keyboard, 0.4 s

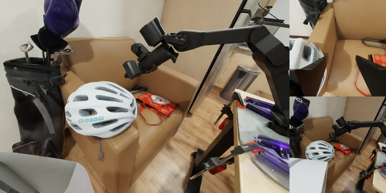R -28 221 459, -63 71 32, 54 10 84, 60. Camera 343, 8 58 81, 99 -14 0

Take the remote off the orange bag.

> d78 f132 w142 k9 e34 l2 x1
